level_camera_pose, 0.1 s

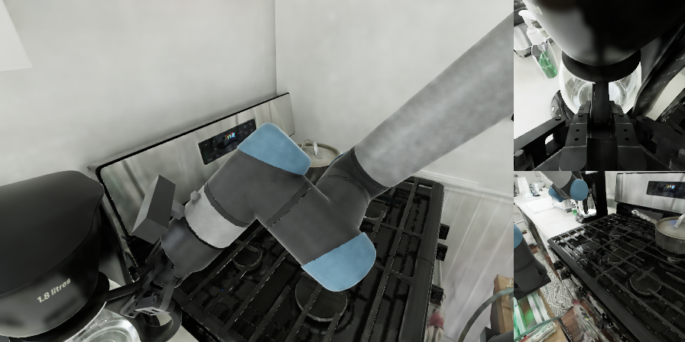R -187 311 224, -72 68 -14, -20 0 98, 19. Camera 485, -3 47 88, 100 6 0
R453578306428568486480500598019

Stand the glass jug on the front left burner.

R454577306428568486480500598000
